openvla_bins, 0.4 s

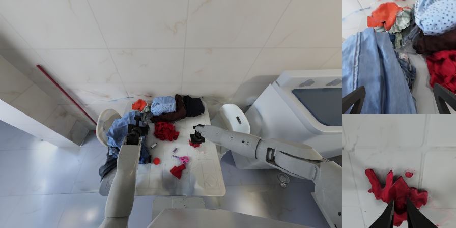R 197 226 934, 1 56 83, 100 -1 0, 16. L -225 87 843, -8 -26 96, 99 9 10, 89. Base. Camera 930, -1 -59 -81

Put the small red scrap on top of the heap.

128 132 134 128 128 128 32 128 128 128 128 128 128 252 128 128 128
